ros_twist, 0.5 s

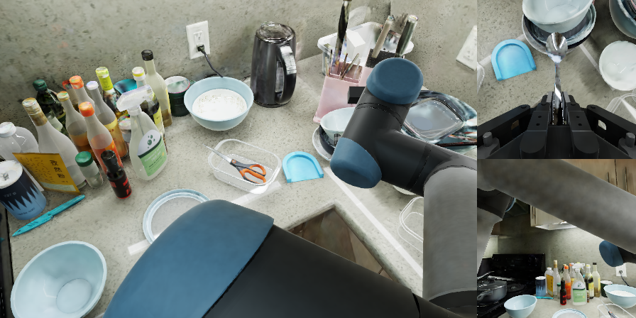R 503 -450 195, 24 -25 -94, -53 -84 9, 11. Camera 143 2 766, 60 -26 -76, -39 -92 0

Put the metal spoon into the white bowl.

twist: {linear: {x: -0.049, y: -0.137, z: -0.023}, angular: {x: 0.01, y: 0.05, z: -0.72}}
gripper: {position: 0.000}
